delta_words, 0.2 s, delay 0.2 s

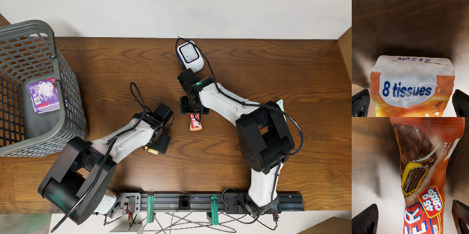R 83 763 303, -1 99 14, 100 0 3, 67. L -77 767 156, -1 100 -1, 95 0 -31, 76. Camera 789, 1 94 33, 100 -1 0

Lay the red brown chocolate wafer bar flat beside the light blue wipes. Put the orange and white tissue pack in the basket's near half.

R right 6 down 12 near 7 tipnear 2 cw 1 tipright 1 close 1 L down 5 near 1 tipaway 0 close 1
